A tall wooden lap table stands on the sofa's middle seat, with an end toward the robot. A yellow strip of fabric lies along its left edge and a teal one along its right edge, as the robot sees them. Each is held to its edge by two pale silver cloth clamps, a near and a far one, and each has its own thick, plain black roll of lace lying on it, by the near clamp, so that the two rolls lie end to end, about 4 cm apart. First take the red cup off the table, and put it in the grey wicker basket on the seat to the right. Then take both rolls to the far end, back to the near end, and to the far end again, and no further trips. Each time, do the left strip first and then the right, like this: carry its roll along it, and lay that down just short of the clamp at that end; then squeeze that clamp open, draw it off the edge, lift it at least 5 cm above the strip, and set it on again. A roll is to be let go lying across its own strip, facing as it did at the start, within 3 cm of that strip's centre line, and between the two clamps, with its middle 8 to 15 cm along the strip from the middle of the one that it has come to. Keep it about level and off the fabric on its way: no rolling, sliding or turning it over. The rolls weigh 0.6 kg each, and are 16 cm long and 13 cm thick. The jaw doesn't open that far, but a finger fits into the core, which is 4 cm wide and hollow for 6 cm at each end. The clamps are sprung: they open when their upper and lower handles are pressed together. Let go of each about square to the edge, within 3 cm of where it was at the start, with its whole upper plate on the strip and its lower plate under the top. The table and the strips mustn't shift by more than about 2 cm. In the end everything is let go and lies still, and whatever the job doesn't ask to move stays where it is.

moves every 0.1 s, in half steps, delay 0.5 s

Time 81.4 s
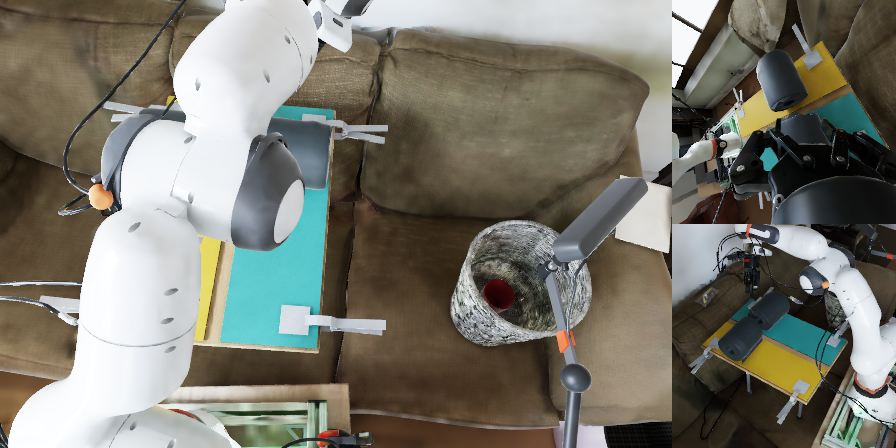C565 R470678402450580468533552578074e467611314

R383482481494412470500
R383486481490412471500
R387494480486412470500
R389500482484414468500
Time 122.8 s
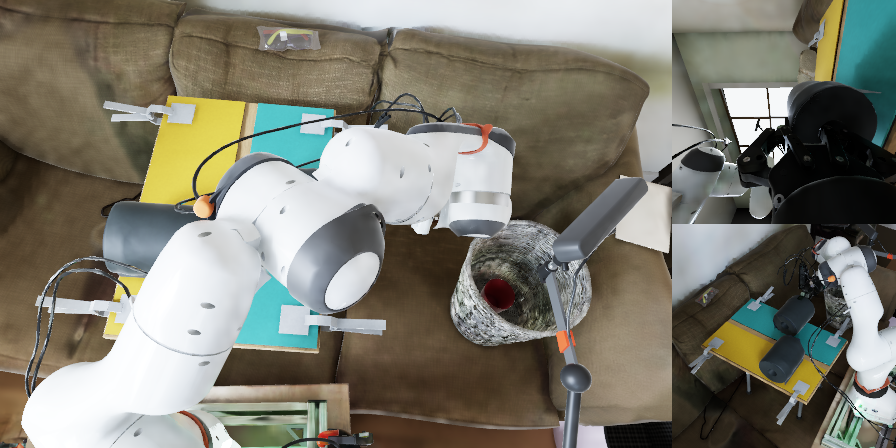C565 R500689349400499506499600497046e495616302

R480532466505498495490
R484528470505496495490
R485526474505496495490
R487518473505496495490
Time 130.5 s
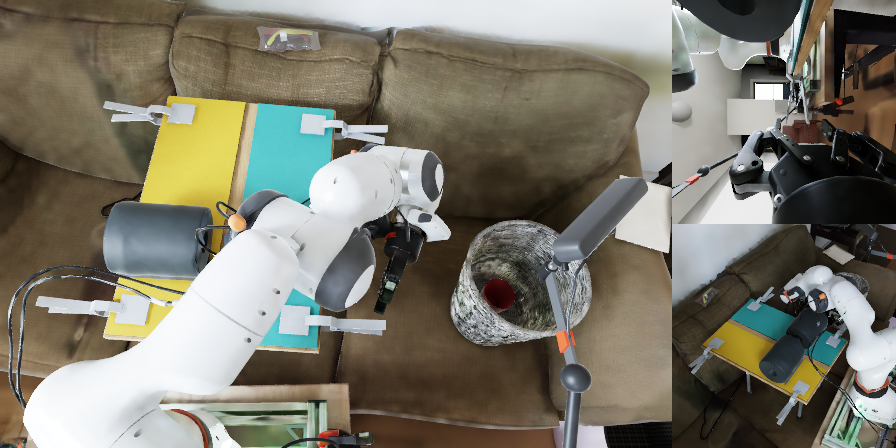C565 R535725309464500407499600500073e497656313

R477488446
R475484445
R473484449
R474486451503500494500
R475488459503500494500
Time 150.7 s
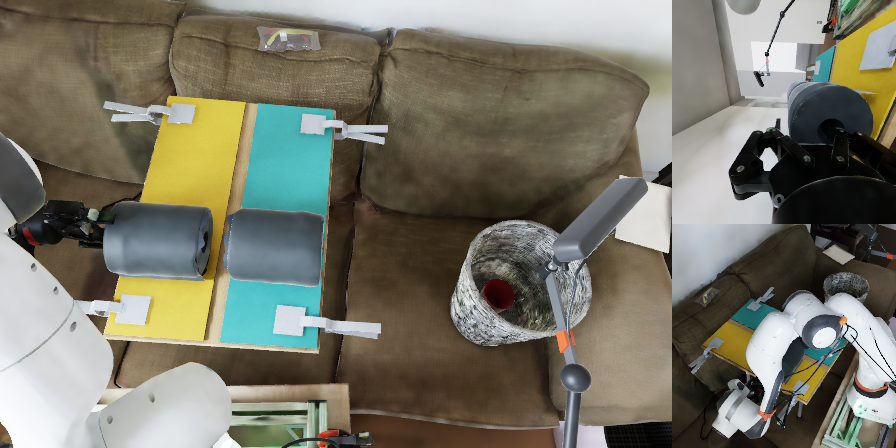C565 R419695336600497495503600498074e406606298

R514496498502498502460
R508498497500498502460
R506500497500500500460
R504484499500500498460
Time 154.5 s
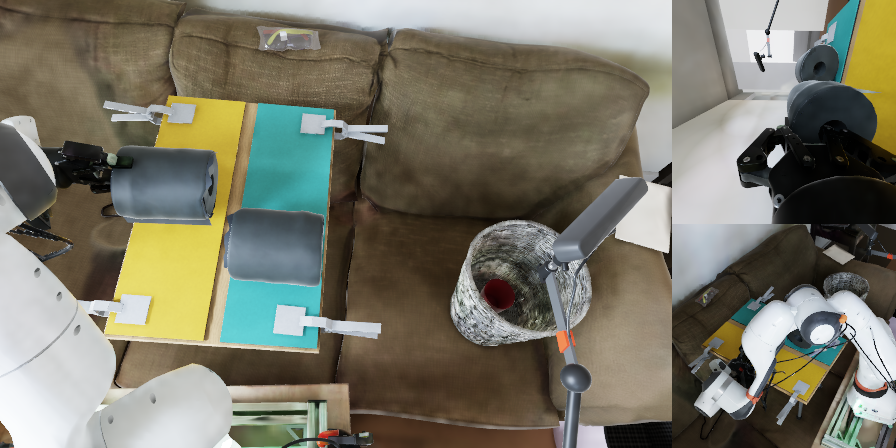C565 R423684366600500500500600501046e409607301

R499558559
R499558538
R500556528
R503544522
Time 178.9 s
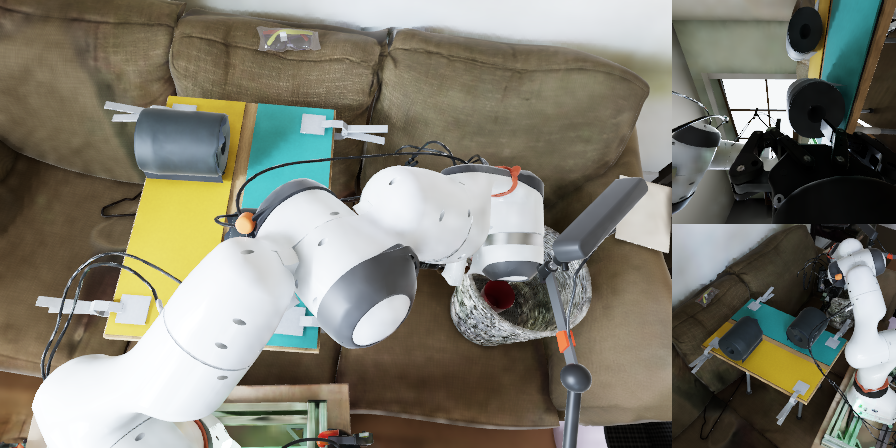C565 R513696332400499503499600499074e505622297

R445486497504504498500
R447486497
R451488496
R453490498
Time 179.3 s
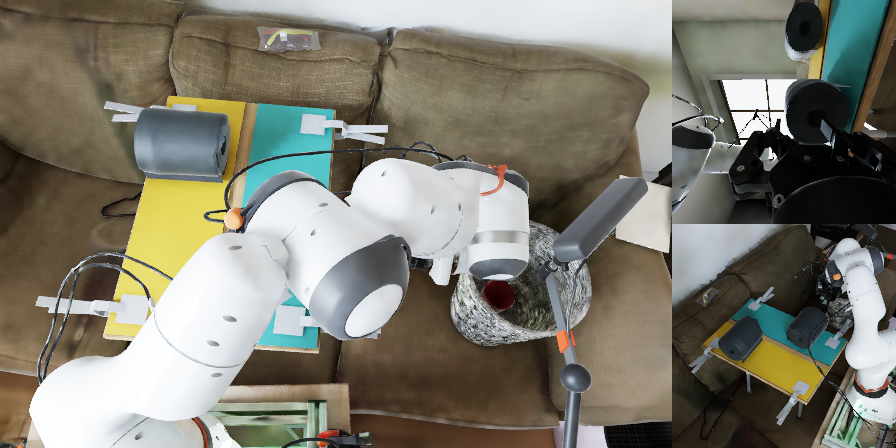C565 R507697333400499503499600499074e502620298

R459490497
R464490499502504500500
R473488497
R482488498
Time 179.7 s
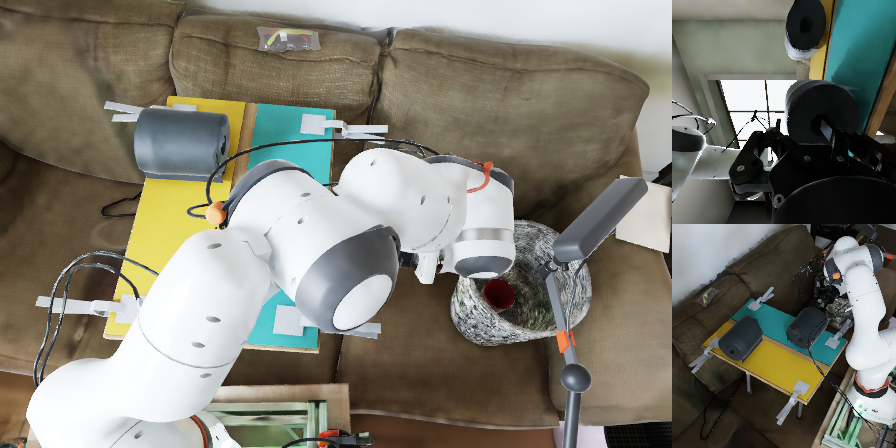C565 R500697333400500504500600499074e498615299

R488490498
R490490499
R492490499504504499460
R492490499504502499460
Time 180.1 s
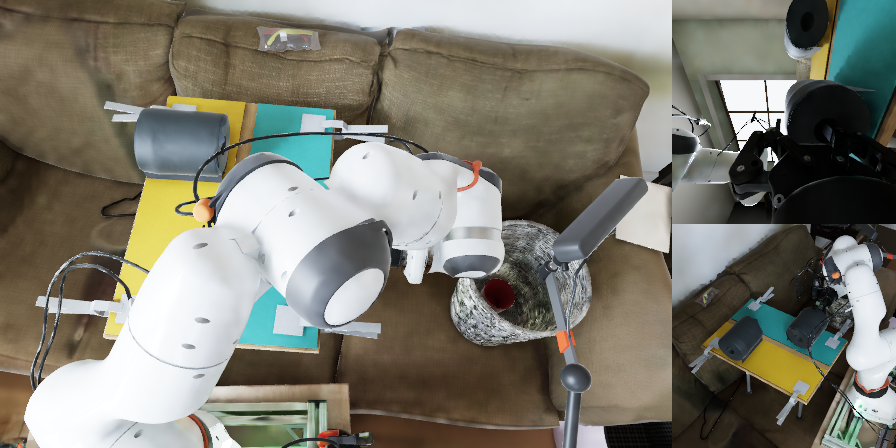C565 R496697333400499504499600499074e496613299

R492492499502502500460
R494494499502502498460
R496496499502500498460
R495498495498498500460
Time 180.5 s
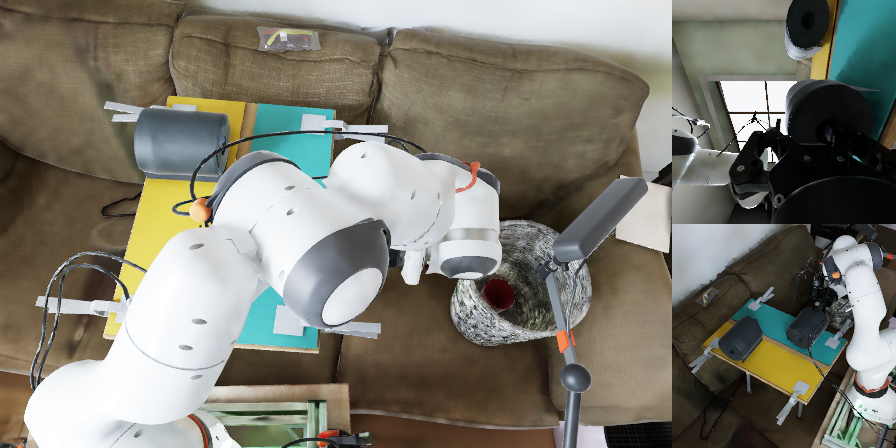C565 R496697333400499505499600499070e496612299

R495486495498498502460
R498470496498498502460
R498458498498498502460
R498446498
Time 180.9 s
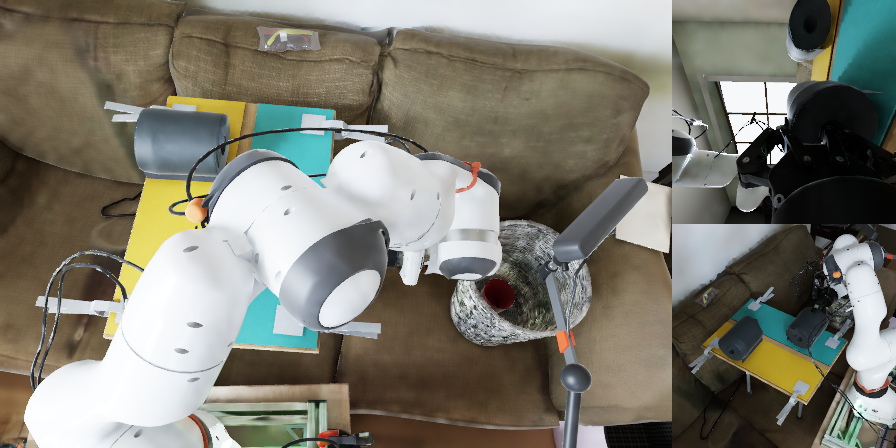C565 R495696334400500506500600501046e495610298

R498448498
R500454498
R502460498
R501466496497498504490
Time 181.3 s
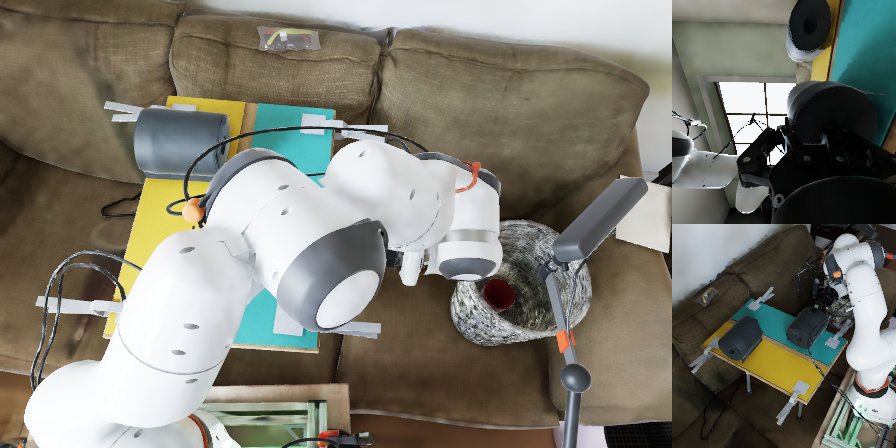C565 R495695333400501507501600501046e494609298

R501470496497498504490
R502472498497498504490
R502472498497496504490
R501476496499496504490
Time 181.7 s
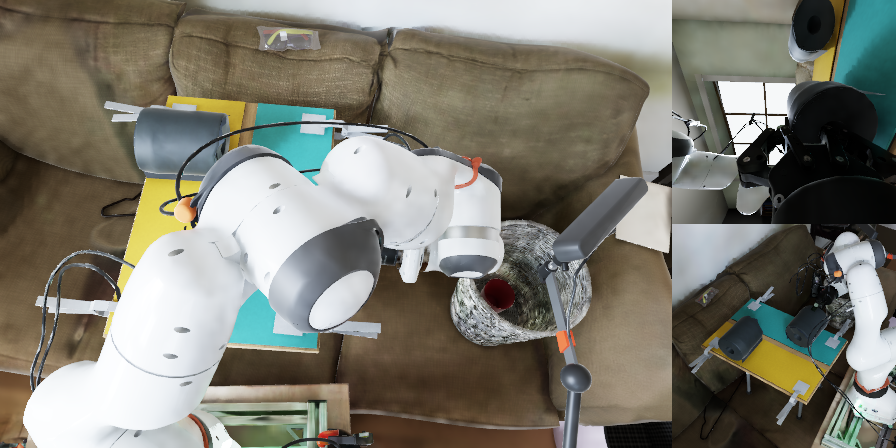C565 R494692334400502507502600502046e493607297

R503482496
R504492498
R504498499
R504502499
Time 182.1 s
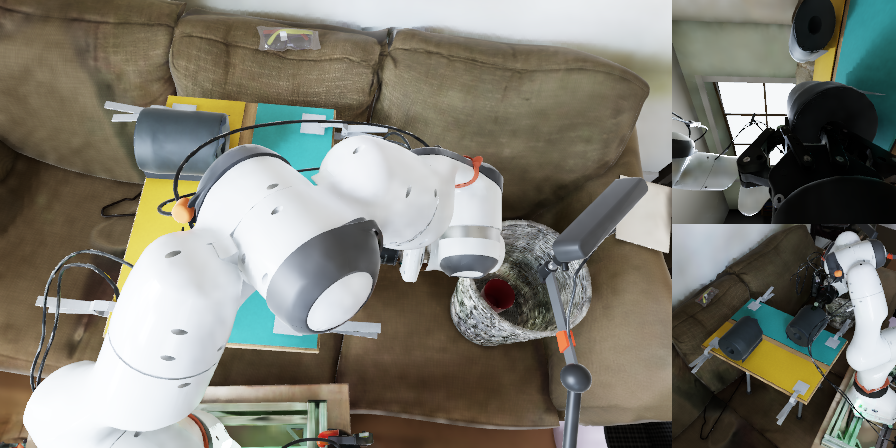C565 R494691334400502507502600500046e493606296

R504504499
R504504501
R504504501
R504504501
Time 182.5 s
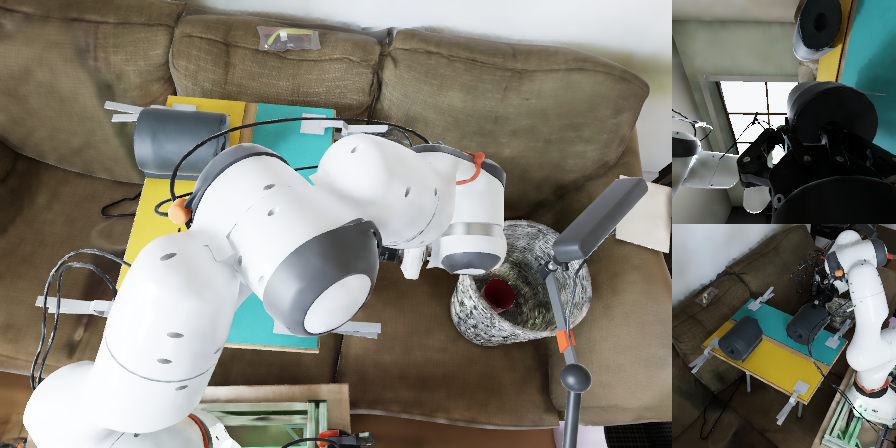C565 R494688333400500506500600500046e492605296

R504504501
R502504502
R502504502
R500504500
R502502516
R502500532
R505496568500502500490
R507492600500506502490
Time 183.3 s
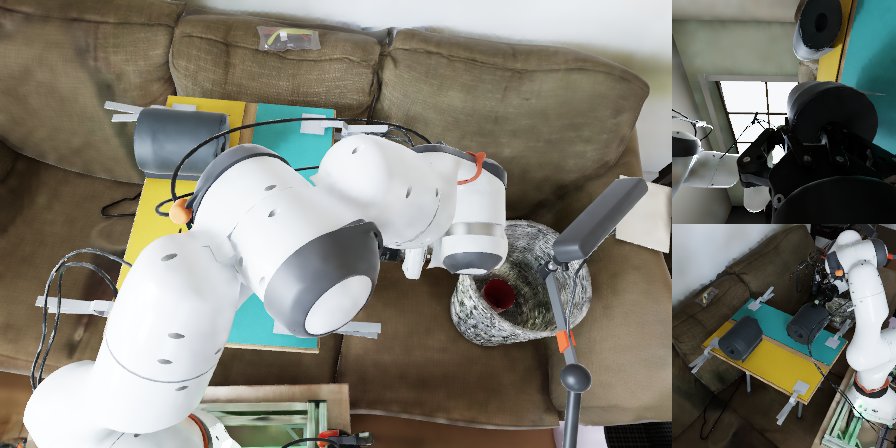C565 R494688333400500505500600500046e493606296

R509490636500508502490
R512492654500508502490
R513494664500506502490
R515498667
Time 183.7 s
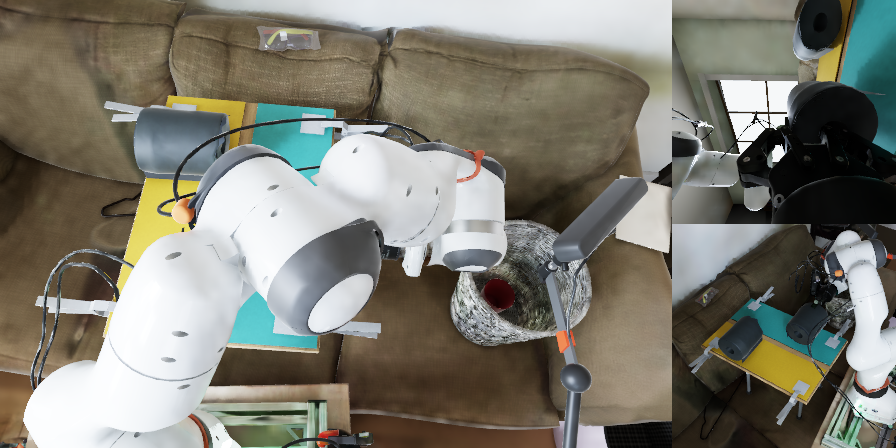C565 R495689336400501504501600500046e493607297

R514506659498506500490
R515512651
R516524629500506500490
R516534613500506500490
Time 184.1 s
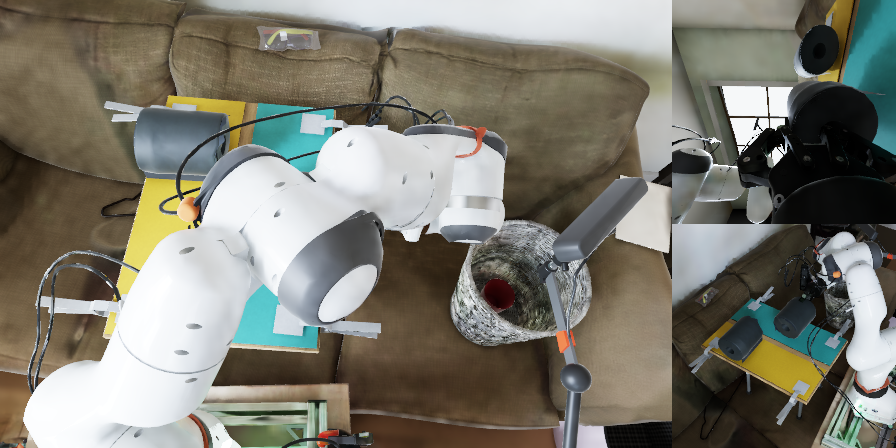C565 R495686358400500507500600500046e494613301

R515548587500508500490
R515556567500508500490
R512556549500508500490
R509550539500508500490
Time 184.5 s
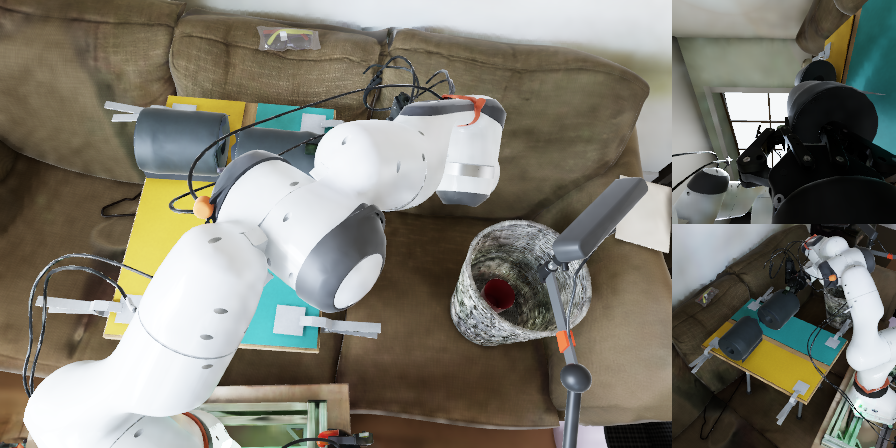C565 R496685376400499507499600500046e496622305

R507540535500508498490
R504530534500508498490
R502520534500508498490
R500512532500508498490
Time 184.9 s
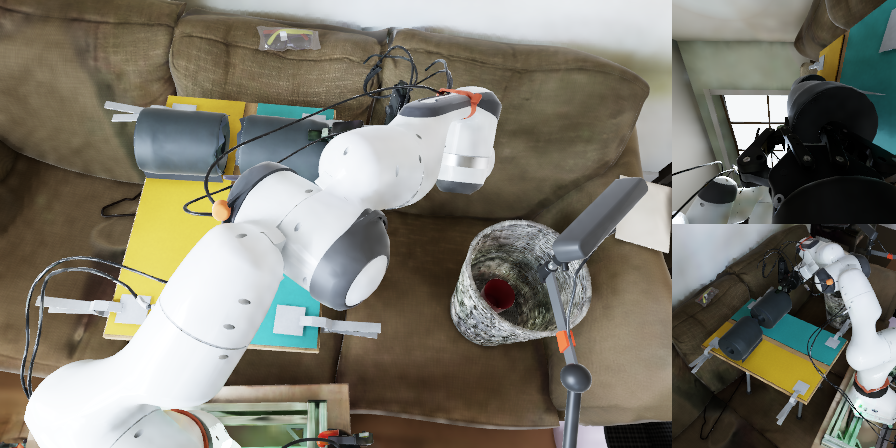C565 R497691383400499507499600500046e499631307

R500510532500508500490
R500512530500508500490
R500512530500508500490
R498512529500508500490
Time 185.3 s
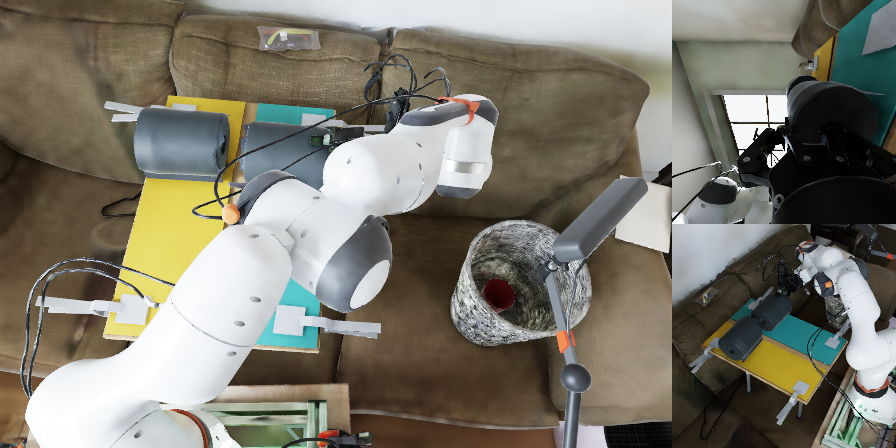C565 R498695384400499507499600500046e500636308

R497512527500508500490
R499512520502506498490
R498510514
R497510510
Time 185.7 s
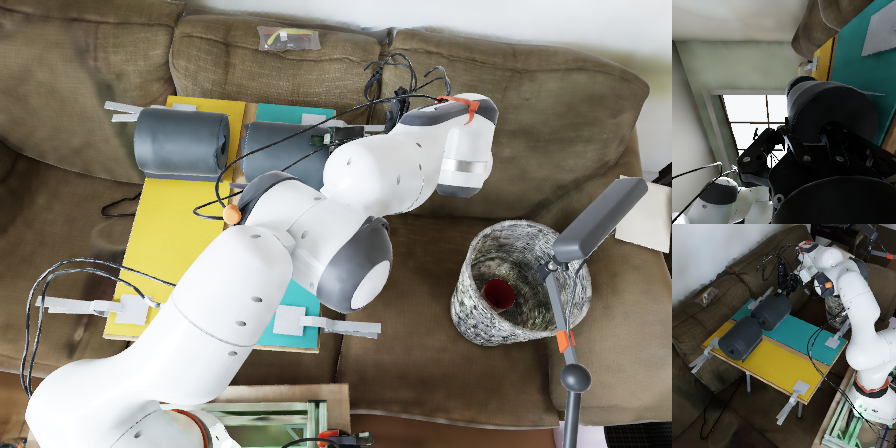C565 R498695384400499507499600500046e500636308

R497510508
R497510506
R497510506
R497508504
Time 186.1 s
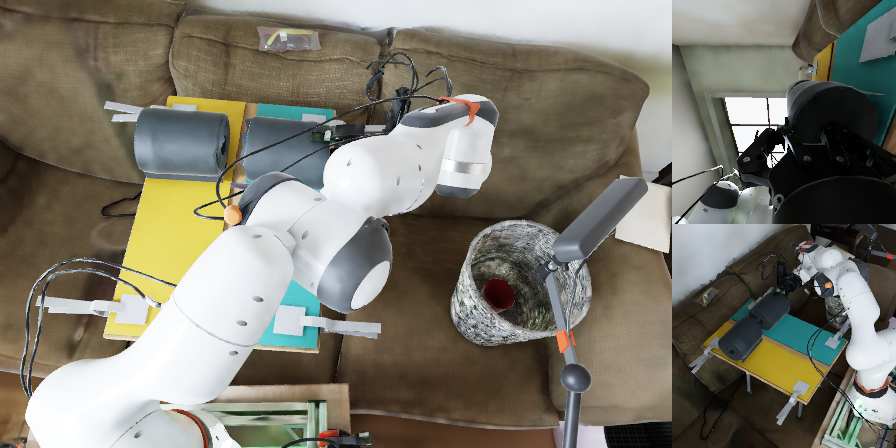C565 R498696386400499509499600500046e500637308

R499508504
R499508504
R498508502500502498528
R498508502500502498528
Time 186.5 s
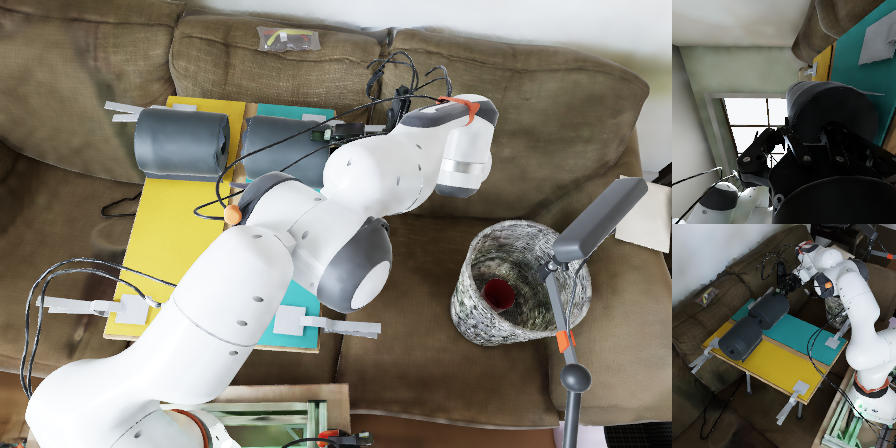C565 R498696387401499510499600500046e500637308

R498508502500502498528
R497508494500498498520
R513508488498502498511
R528506486498504498500
R555504485498510498500
R576500482498516500500
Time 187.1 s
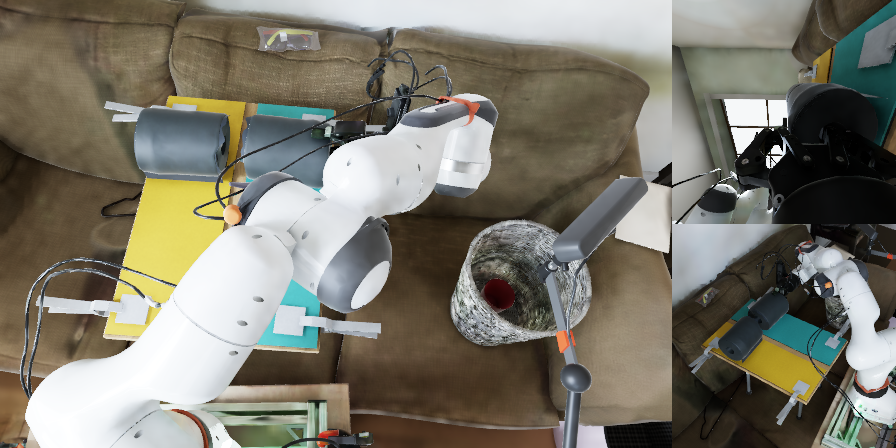C565 R498696389401499512499600501067e500637308

R597504486500526500500
R610510490500532500500
R614532508502548500500
R614550524504562501500
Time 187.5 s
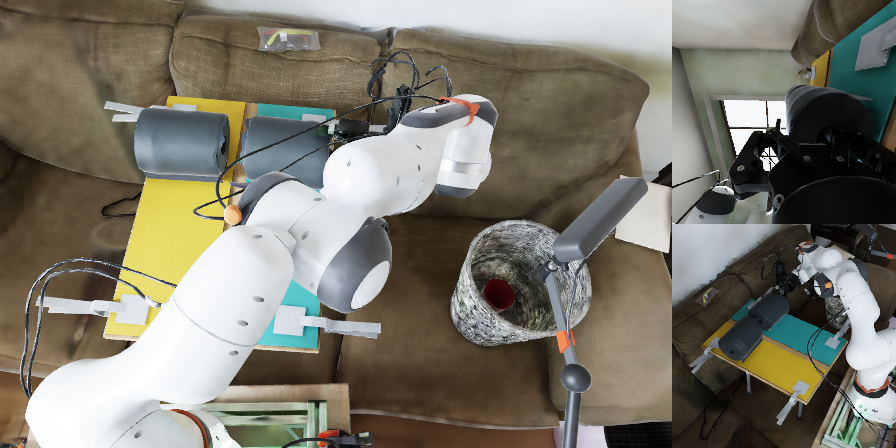C565 R500697389401500513500600500073e501637307

R598568538505574505500
R580580542507580507500
R558584541507584505500
R541580539505586505500
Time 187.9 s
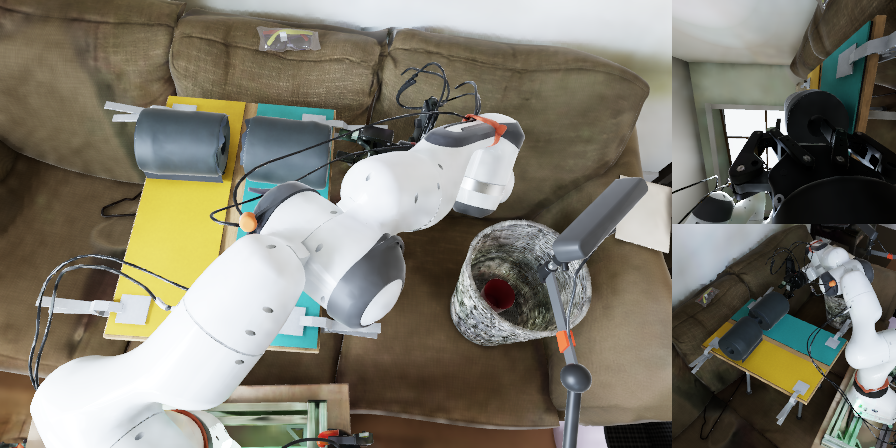C565 R515698389405500530501600503073e505638303

R530566530499586504500
R523554521492586503500
R516538512488576502500
R507526505486564500500
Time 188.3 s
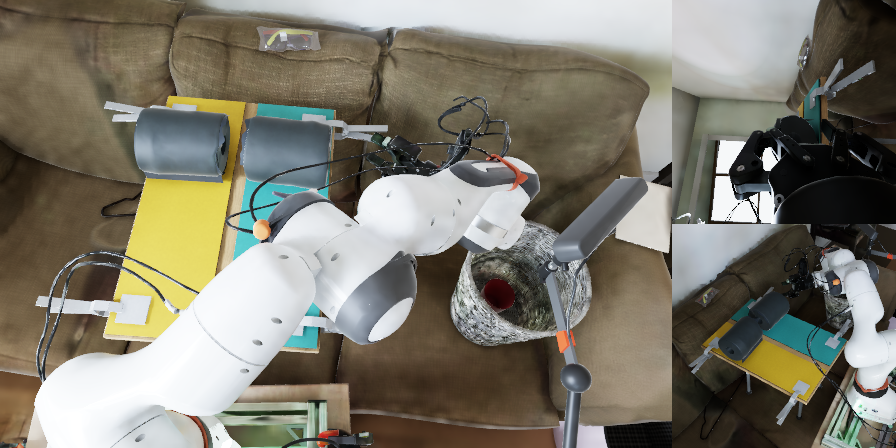C565 R532711398425497566500600506073e508637301

R494510503486544498500
R488500504490528497500
R487490496492516497500
R489488489493508495500
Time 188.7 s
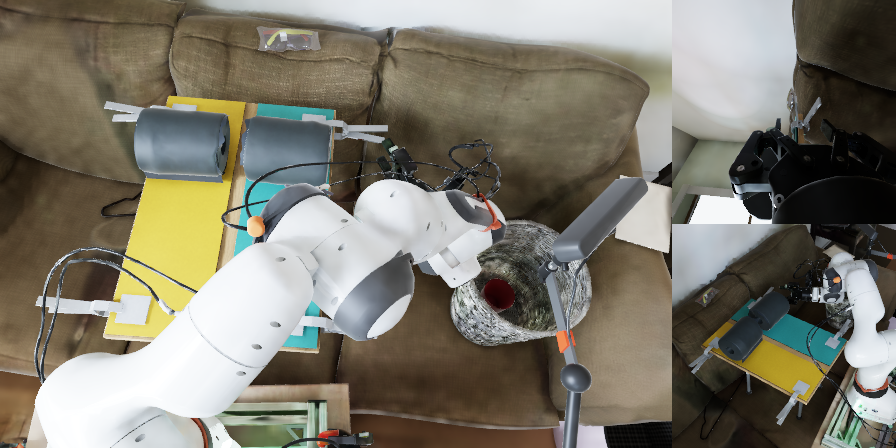C565 R540724406461494592499600506073e506634301

R490488483495504495500
R490488483497502494500
R490488483497502494500
R490490485
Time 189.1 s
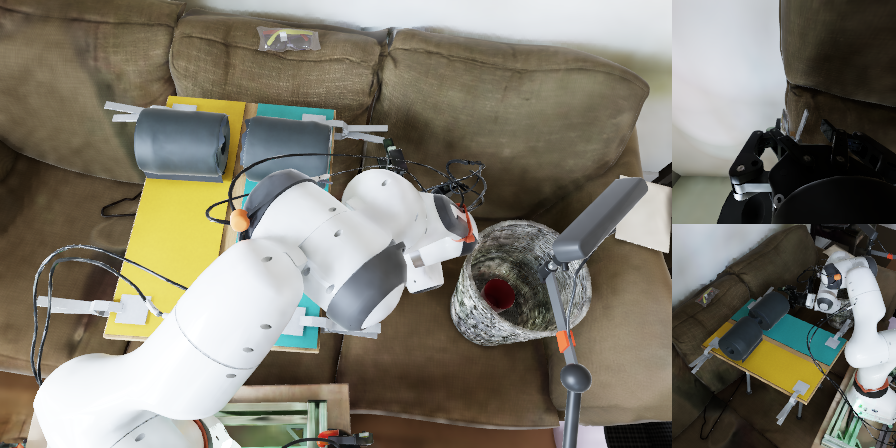C565 R541727410480498598497600501073e503629302

R490490487
R493492489
R495496493
R498500496
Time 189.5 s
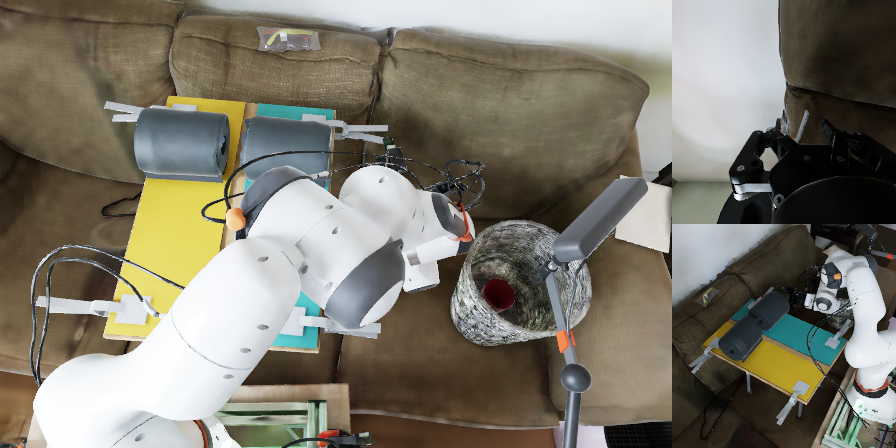C565 R541727409481499598498600501073e502627302

hold
R500504502
R501504504
R502502504
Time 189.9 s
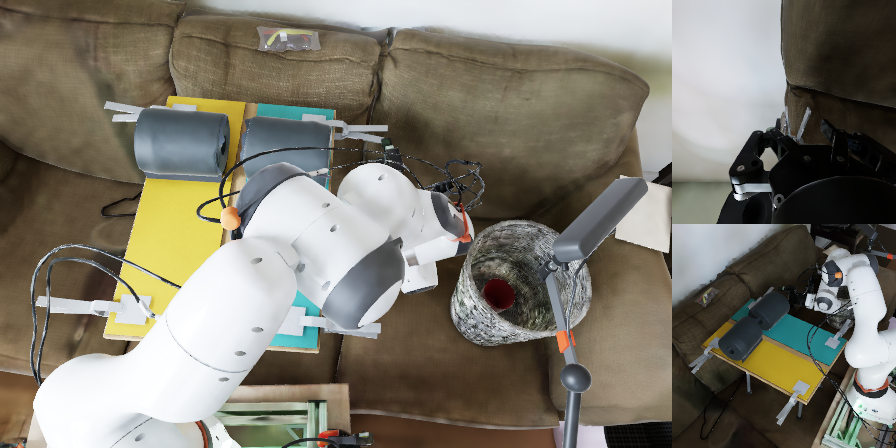C565 R540725407482500598500600500073e502624302

R502502504
R502502504
R502502504
R502502504
R502502504
R502502504
R502502504
R501504504
R500504502
R500504502
R500504502
R500504502
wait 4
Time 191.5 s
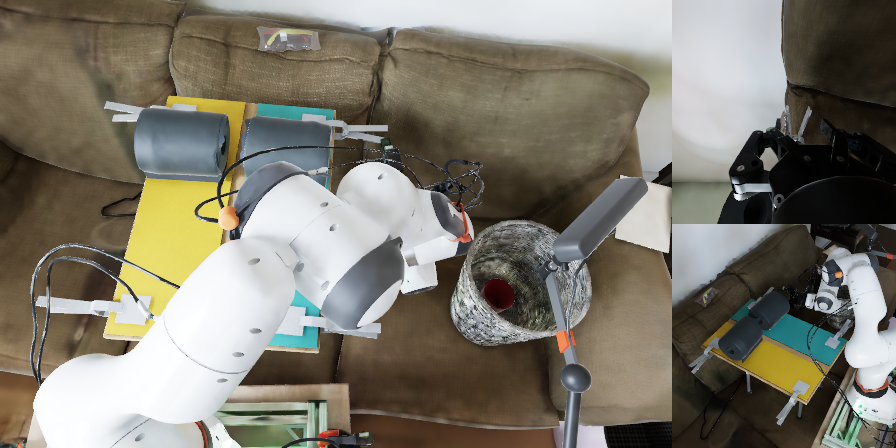C565 R540725407482500598500600500073e502624301

hold
R496498513
R493498525
R490498546
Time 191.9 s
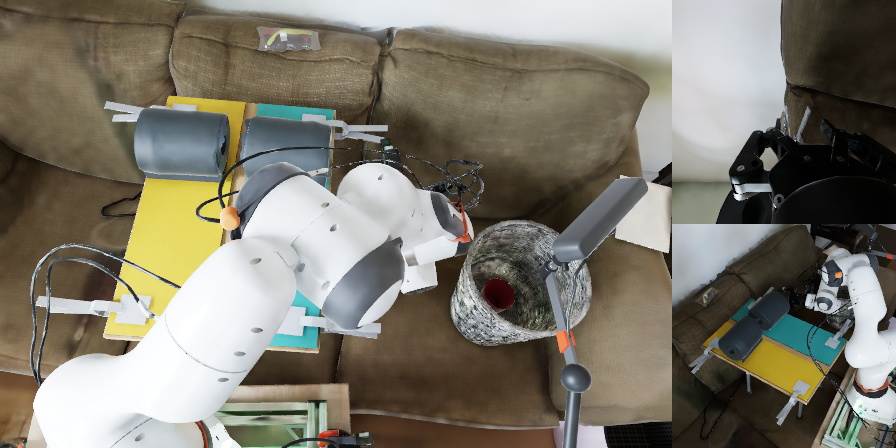C565 R540725408482500598500600500073e502625302

R489500560
R490502562498504502500
R493504559
R496504547
R501504536
R505504522
R507504511
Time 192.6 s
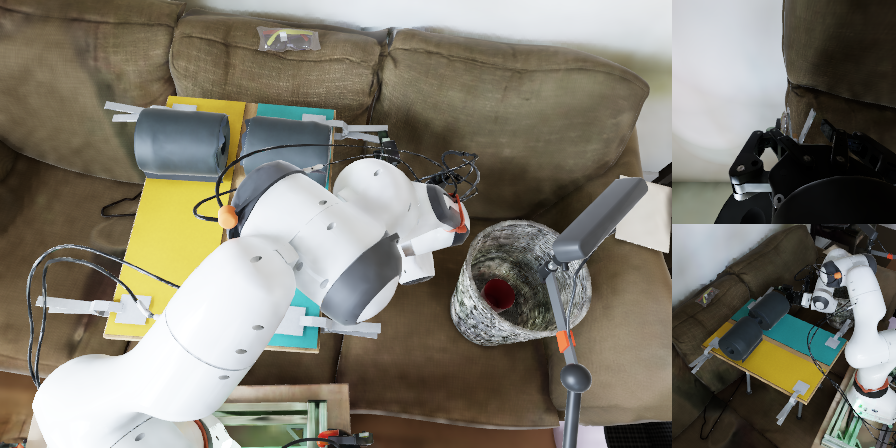C565 R538725415482500598501600500073e501626303

R507504505
R506504503
R504502501500502502460
R502502500500500502460
